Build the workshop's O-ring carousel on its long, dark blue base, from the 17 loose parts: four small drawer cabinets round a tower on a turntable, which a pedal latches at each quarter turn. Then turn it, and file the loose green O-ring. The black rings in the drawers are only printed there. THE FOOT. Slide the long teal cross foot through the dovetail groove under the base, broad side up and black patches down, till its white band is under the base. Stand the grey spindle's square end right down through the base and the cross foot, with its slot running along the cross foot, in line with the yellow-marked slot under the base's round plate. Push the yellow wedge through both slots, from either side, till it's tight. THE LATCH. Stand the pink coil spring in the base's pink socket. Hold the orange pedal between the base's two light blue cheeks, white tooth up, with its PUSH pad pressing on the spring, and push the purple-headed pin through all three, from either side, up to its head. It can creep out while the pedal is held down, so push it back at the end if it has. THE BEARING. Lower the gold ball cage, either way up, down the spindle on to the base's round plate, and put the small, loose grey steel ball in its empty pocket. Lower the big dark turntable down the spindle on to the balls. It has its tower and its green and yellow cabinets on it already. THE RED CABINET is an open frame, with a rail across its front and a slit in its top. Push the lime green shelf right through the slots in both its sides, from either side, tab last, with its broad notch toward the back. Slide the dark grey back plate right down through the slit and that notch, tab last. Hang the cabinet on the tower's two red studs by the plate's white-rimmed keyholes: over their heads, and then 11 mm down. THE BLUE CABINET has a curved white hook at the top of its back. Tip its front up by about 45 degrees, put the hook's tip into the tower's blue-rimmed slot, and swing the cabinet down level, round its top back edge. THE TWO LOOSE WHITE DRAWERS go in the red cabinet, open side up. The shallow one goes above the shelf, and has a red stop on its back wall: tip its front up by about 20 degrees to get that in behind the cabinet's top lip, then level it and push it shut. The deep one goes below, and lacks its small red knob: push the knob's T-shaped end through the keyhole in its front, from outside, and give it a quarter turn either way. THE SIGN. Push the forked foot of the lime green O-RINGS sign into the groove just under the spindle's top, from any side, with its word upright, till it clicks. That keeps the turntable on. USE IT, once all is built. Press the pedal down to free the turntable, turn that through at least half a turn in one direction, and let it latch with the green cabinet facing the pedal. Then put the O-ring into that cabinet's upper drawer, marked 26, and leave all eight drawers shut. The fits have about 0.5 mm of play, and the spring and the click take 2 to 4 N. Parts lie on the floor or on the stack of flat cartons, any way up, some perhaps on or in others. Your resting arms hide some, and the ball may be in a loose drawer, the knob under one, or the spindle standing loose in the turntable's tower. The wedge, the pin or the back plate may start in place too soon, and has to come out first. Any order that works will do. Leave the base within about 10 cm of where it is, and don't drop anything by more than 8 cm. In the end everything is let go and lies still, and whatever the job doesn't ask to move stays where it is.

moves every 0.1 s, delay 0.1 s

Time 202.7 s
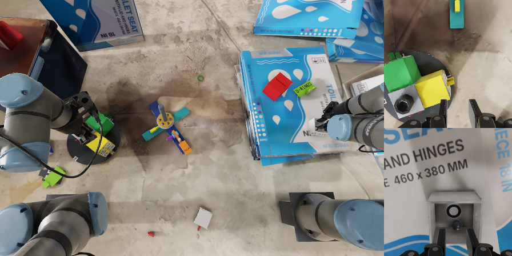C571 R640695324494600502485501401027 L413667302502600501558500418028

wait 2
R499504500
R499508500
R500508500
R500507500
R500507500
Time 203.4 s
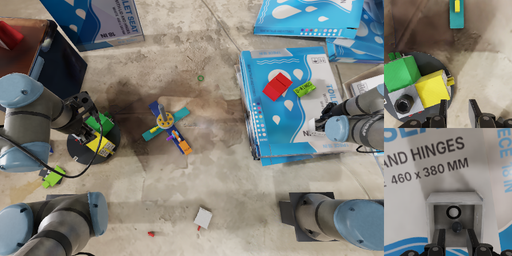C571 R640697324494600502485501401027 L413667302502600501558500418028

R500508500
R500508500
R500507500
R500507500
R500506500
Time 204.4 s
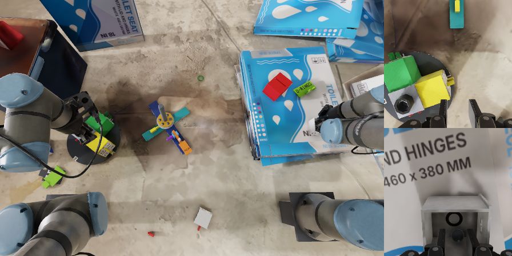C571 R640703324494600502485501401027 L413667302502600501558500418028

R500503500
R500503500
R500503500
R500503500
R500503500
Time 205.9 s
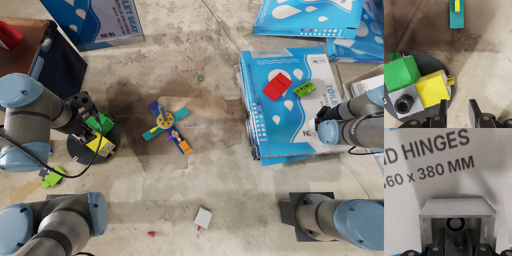C571 R640706324494600502485502401027 L413667302502600501558500418028

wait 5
R500501499500500500474
R500500499500500500474
R500500499500500500474
R500500500500500500485
R500500500500500500485
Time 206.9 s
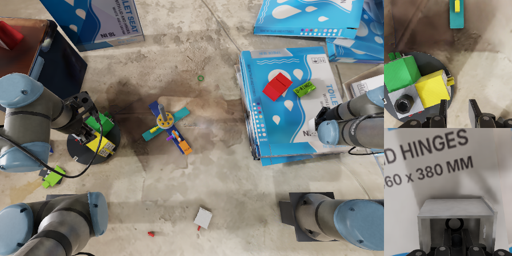C571 R640706324494600502485501401015 L413667302502600501558500418028

R500500500500500500485
R502477499
R503455499
R503437501503496503490
R502439501505493506490
R501461500504494506490
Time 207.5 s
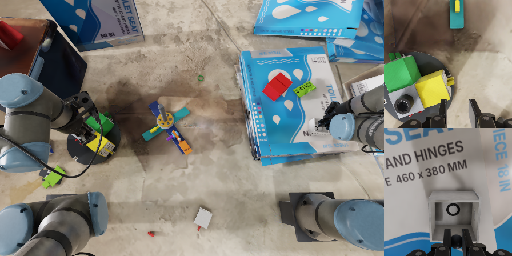C571 R641690323492600503488502401015 L413667302502600501558500418028

R501483500502497503490
hold
hold
hold
hold
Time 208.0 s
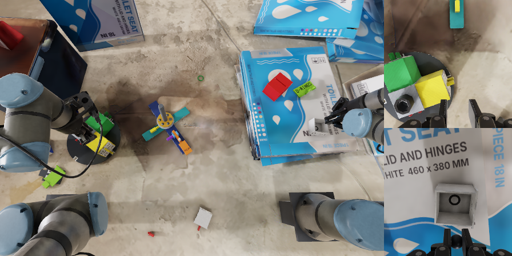C571 R641683323487599506492505400015 L413667302502600501558500418028

R496500506
R483499520
R462499540501499501490
R437500557502497502490
R412503568502496503490
R386506570501495504490
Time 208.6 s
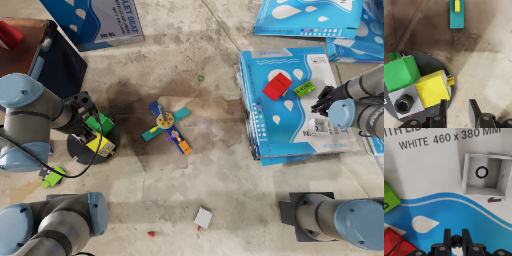C571 R625683339486599507494506400015 L413667302502600501558500418028

R362510564500495506490
R405508537500497504490
R394511526500497504490
R370515517499496505490
R384513513499496504490
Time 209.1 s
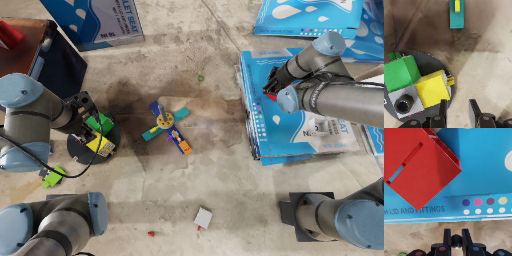C571 R573687361478597507499507400015 L413667302502600501558500418028

R385516497498496504490
R371520482498496505490
R386518483498496505490
R399518471497496504490
R399519462497496503490
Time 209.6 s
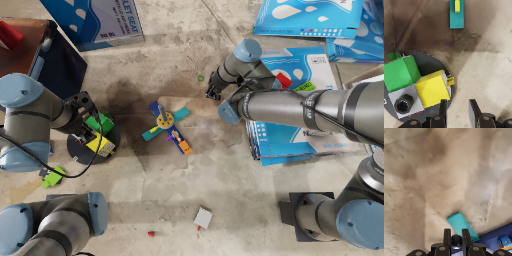C571 R517694357470595502505504400015 L413667302502600501558500418028

R376525447496495504490
R411521453497497503490
R446513468498498502490
R477506485
R495502496
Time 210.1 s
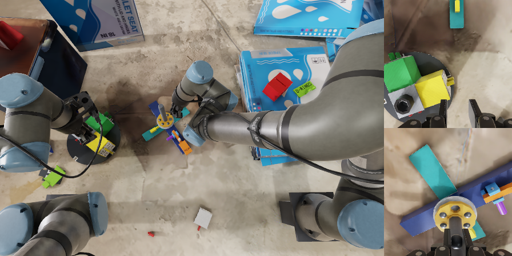C571 R478702339466594497510500401015 L413667302502600501558500418028

hold
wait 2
R499505500
R499509500
R498510500
R498508499
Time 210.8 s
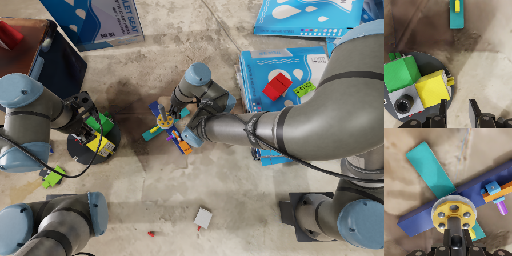C571 R478704339466594497510500401015 L413667302502600501558500418028

R498507499
R498507500
R499506500
R499506500
R499505500
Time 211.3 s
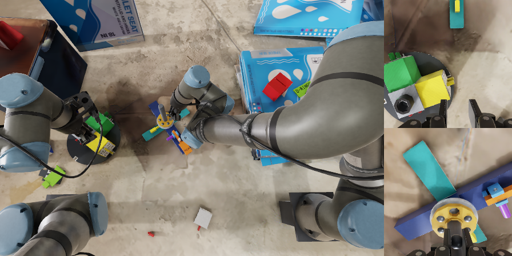C571 R478707339466594497510500401015 L413667302502600501558500418028

R499506500
R499505500
R499504500
R499503500
R499503500
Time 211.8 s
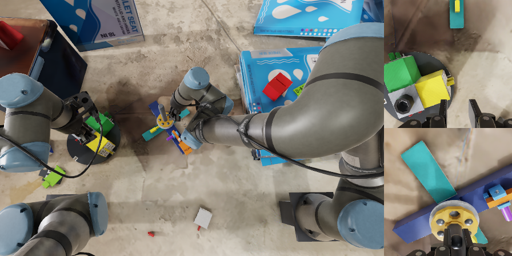C571 R477709339466594497510500401015 L413667302502600501558500418028

R499503500
R499503500
R499503500
R499503500
R499503500
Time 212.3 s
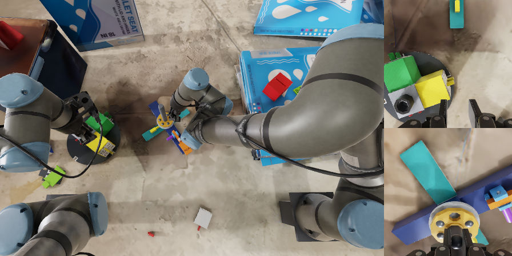C571 R477710339466594497510500401015 L413667302502600501558500418028

R499503500
R499503499
R499503500
R499503500
R499503500
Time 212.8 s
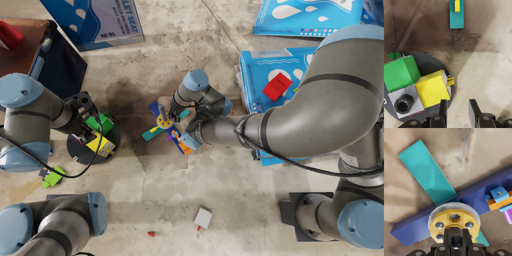C571 R477712339466594497510500401015 L413667302502600501558500418028

hold
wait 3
R500503500
R500505500
R500506500
R500505500
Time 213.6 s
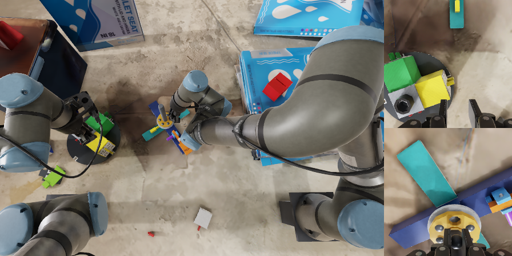C571 R477713339466594497510500401015 L413667302502600501558500418028

R500505500
R500505500
R500504501
R500504501
R500503500
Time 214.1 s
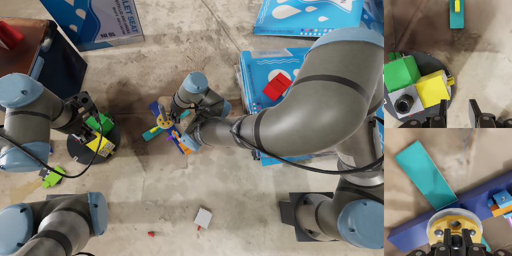C571 R477715339466594497510500401015 L413667302502600501558500418028

R500503500
R500502500
R501503500
R500503500
R500503500
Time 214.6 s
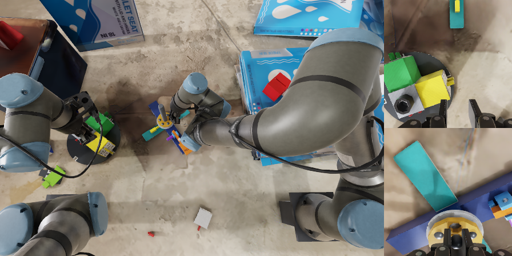C571 R477716339466594497510500401015 L413667302502600501558500418028

R500503500
R500503500
R500503500
R500503500
R500502500
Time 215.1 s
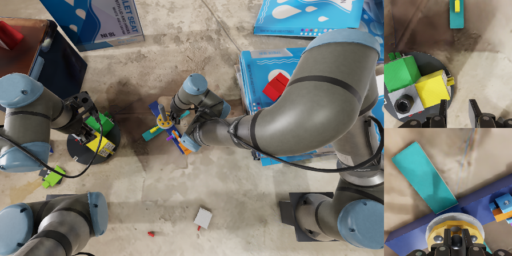C571 R477718339466594497510500401015 L413667302502600501558500418028

R500502500
hold
hold
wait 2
R500500500499500500514
R500500500499500500508
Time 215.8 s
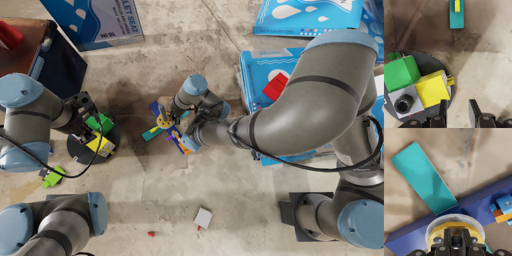C571 R477718339466594497510500401015 L413667302502600501558500418028

R500500500499500500508
R501499501
R506486501
R511472501
R514461502
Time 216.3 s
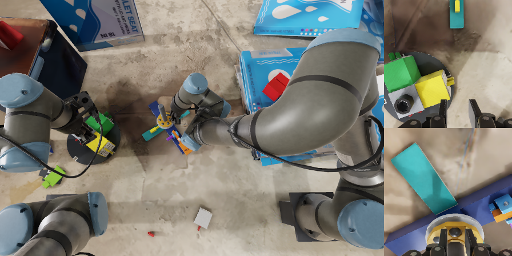C571 R478716339466594496510499401023 L413667302502600501558500418028

R513460502
R508474501
R503487500
hold
hold
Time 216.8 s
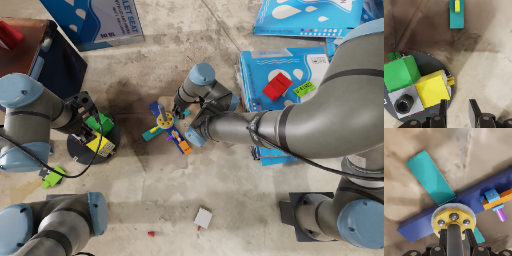C571 R482704339466594496510499401023 L413667302502600501558500418028

L497502502500497500500
L491507508500490500500
L481514516499480500500
L472520522499471500500
L464526525499464500500
L459529525499459500500
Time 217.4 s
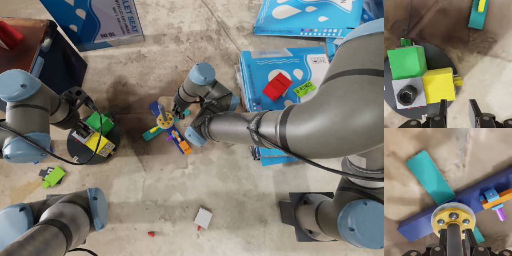C571 R482704339466594496510499401023 L406672308502600501577499437028

L455534521499457500500
L455534518499457500500
L457533513499460501500
L462529509499466501500
L470523505499473501500
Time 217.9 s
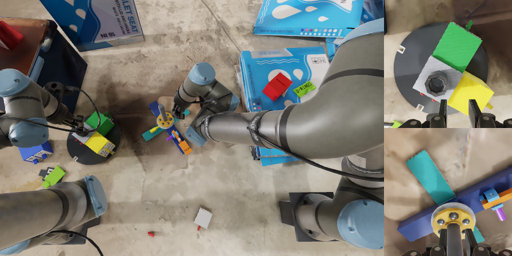C571 R482704339466594496510499401023 L386687317500600501600500497028

L481515502499483500500
L492507500499492500500
L497501501
hold
hold
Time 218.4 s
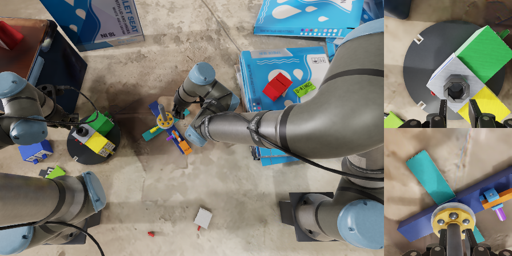C571 R482704339466594496510499401023 L379692317500600499598500517028

hold
hold
L501506500500500500538
L501512500501500500538
L501517500501500500537
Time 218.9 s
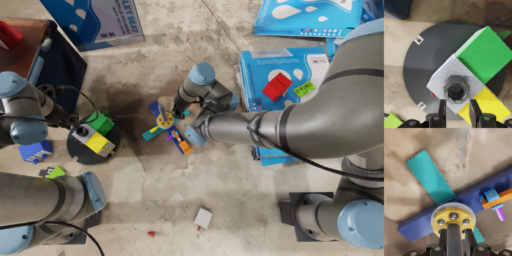C571 R482704339466594496510499401023 L379693318500600500598500517036

L500516500500500499524
L500510499500500499512
L500509499
L500509500
L500511500
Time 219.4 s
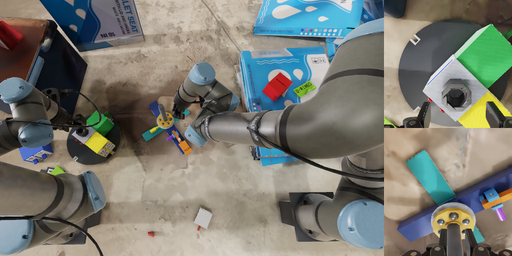C571 R482704339466594496510499401023 L380699318500600500598499517066

L500510500
L500509499
L500509500
L500508499
L500507500
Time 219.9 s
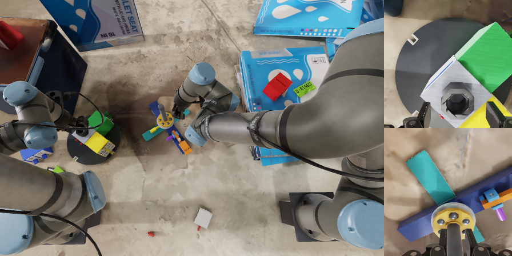C571 R482704339466594496510499401023 L380703318500600500598499517066

L500506499
L500506500
L500505500
L500505500
L500504500
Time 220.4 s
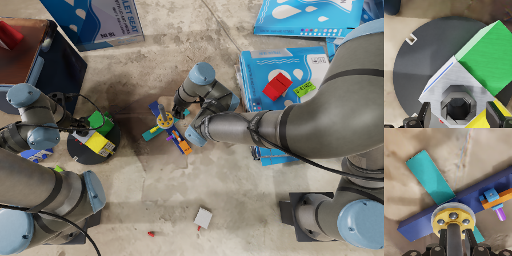C571 R482704339466594496510499401023 L380705318500600500598499517066

L500504499
L500503499
L500503499
L500503500
L500503500
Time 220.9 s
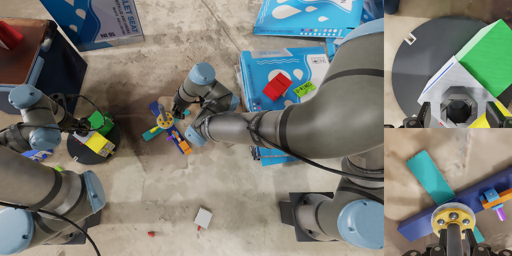C571 R482704339466594496510499401023 L380707317500600500598499517066

L500503500
L500503500
L500503500
L500503500
L500503500
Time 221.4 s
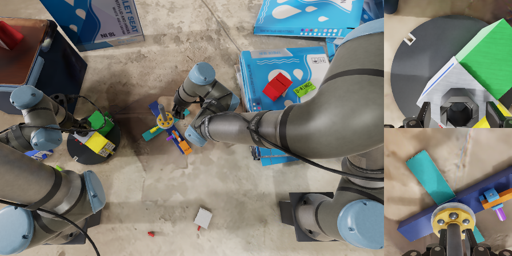C571 R482704339466594496510499401023 L380708318500600500598499517066

L500503499
L500503499
L500502499
L500501500
hold
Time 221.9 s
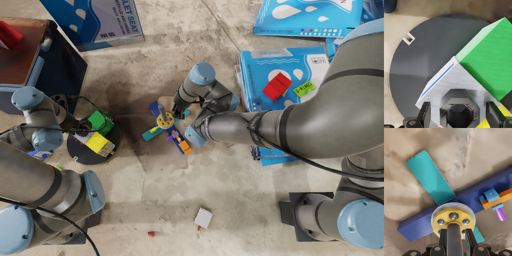C571 R482704339466594496510499401023 L380709318500600500598499517066

hold
hold
L500500500500501500460
L500500500500501500460
L500500500500500500460
L500500500500500500460
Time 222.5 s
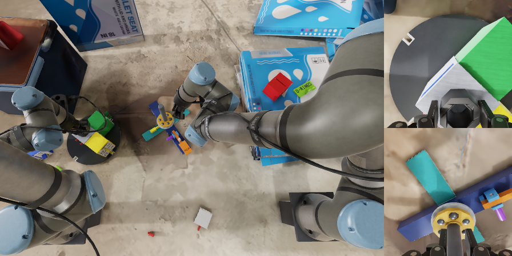C571 R482704339466594496510499401023 L380709318501600500599499516046

L500497499500500500460
L500499500500500500460
L500497500500500500460
hold
hold
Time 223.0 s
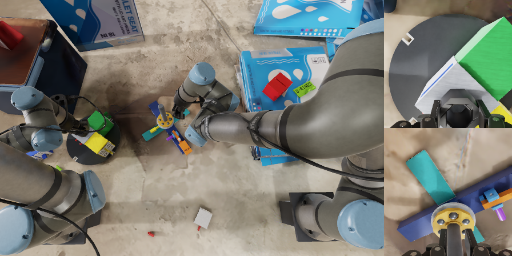C571 R482704339466594496510499401023 L380709317501600500599499517044

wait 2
R501497497
R505487488500500498500
R510474473499500496500
R517461459499500494500
R525454448499500492500
R535450441500500491500
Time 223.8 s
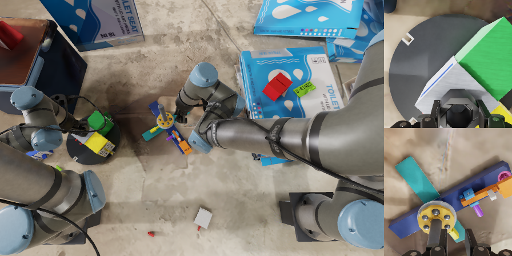C571 R487694329471596495510498401023 L380708317501600500599499517044

R545450436500500490500
R554453436501500490500
R561459438501500489500
R565468444502500490500
R566476451502500491500
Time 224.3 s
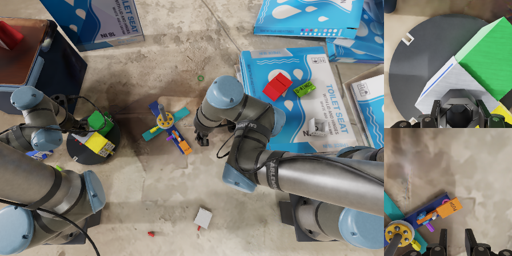C571 R510673301487599496510497401023 L380708317501600500599499517044

R562484460503499492500
R554490469503499493500
R542495479502499494500
R526498488501500497500
R511500495
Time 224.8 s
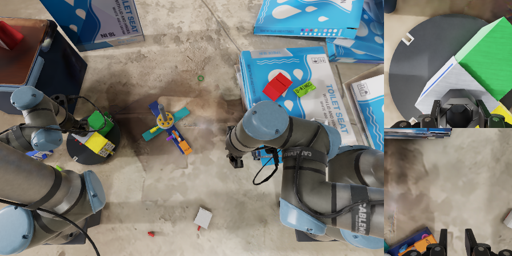C571 R535667286498600499510500401023 L380708317501600500599499517044

R502501498
hold
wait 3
L500477500500501500490
L500455500500503500490
L499437501501510501490
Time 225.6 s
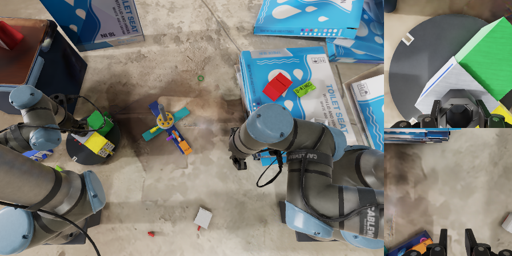C571 R537667285499600500510500401023 L380704317501600500599499516044

L500438500500516500490
L500438500500521500490
L500438501500521500490
L499438501501522500490
L499438500500522500490
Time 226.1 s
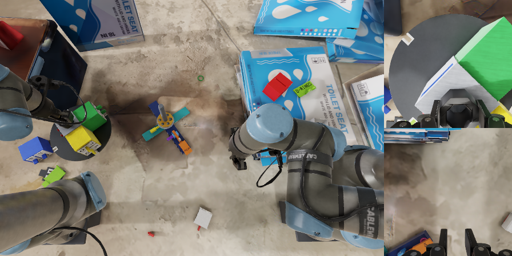C571 R537667285499600500510500401023 L380675317501600500599499489044

L499438500500522500490
L500438500500521500490
L500438500501521499490
L500438500500521499490
L499438500500522500490
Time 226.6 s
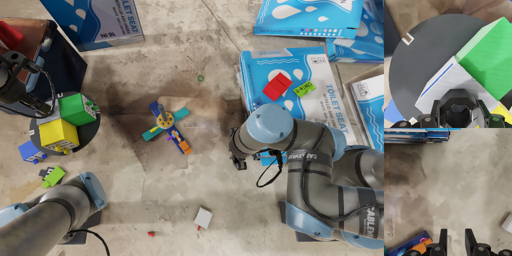C571 R537667285499600500510500401023 L380644317502600500588498453044

L499438501500522500490
L500462500500514500490
L500484500500505500490
hold
hold
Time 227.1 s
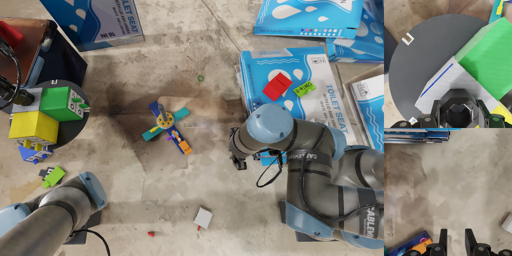C571 R537667285499600500510500401023 L380628317502600500577498437044

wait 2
L501501501500501500490
L503501504500505500490
L507502507500510500490
L512502511500516500490
L516502515500521500490
L521502518501526499490
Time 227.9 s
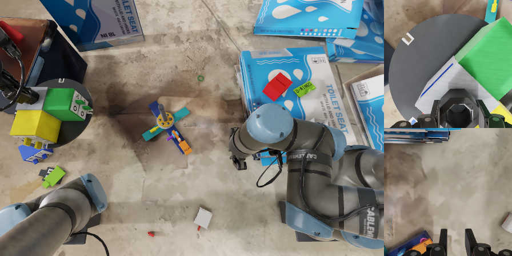C571 R537667285499600500510500401023 L384629321502600499565498424044

L525503520501530499490
L530505522501533499490
L534506523500536500490
L539507523500539500490
L543508522500542500490
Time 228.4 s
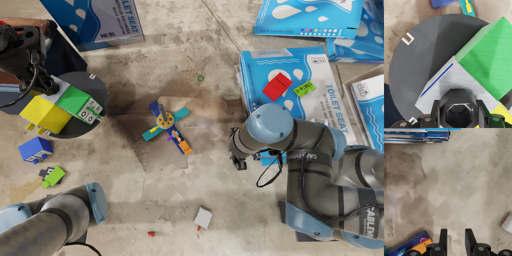C571 R537667285499600500510500401023 L398632330502600499517498401044

L547509521501543500490
L551510520501544500490
L554511518501545500490
L556513515500545500490
L558514512500545500490
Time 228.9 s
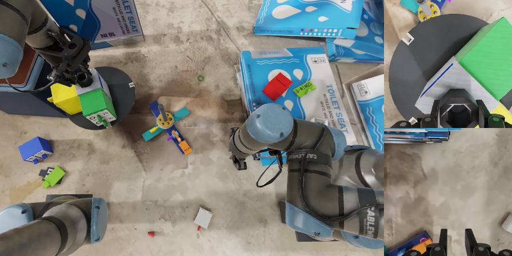C571 R537667285499600500510500401023 L419636338501600499455499411044

L559514509500544500490
L559514506501543500490
L557514503501541500490
L556514500501538500490
L552514497500536500490
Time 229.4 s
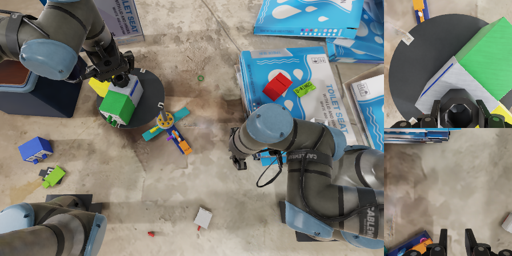C571 R537667285499600500510500401023 L445643341500600499409500460044

L548513495500532500490
L543512494500529500490
L537510494501524500490
L530508495501520500490
L522506496500514500490
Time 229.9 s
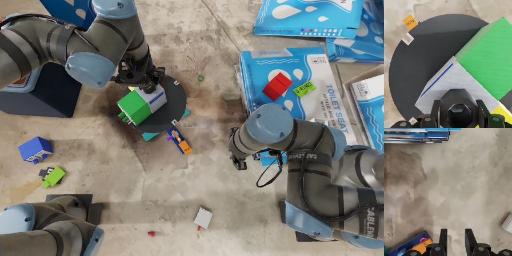C571 R537667285499600500510500401023 L465649339499600499400499506044

L513503498500509500490
L506501499500504500490
hold
hold
hold
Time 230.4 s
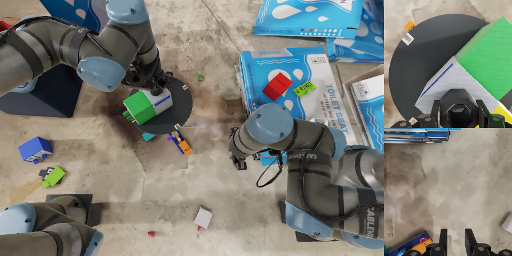C571 R537667285499600500510500401023 L470650338499600500401499516044

hold
L500503501
L500506500
L499508500
L499508499
L499511500
L500513500
L499515500
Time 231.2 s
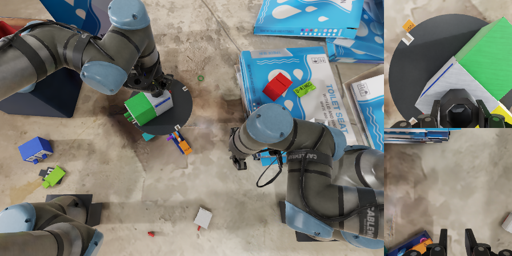C571 R537667285499600500510500401023 L470654338499600500401499516044

L499514500
L499516500
L500516500
L500516500
L499515500
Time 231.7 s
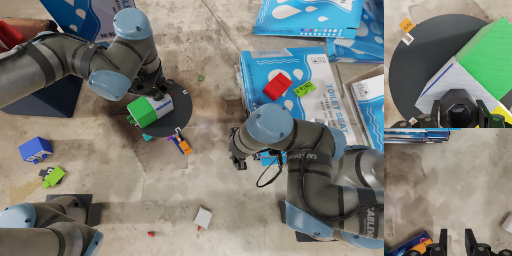C571 R537667285499600500510500401023 L470660338499600500401499516044

L499516500
L499516500
L500516500
L500516500
L499516500
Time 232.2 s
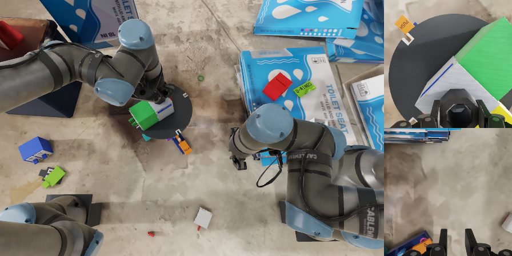C571 R537667285499600500510500401023 L470668338499600500401499516044

L499516500
L499516500
L500516500
L499516500
L499516500
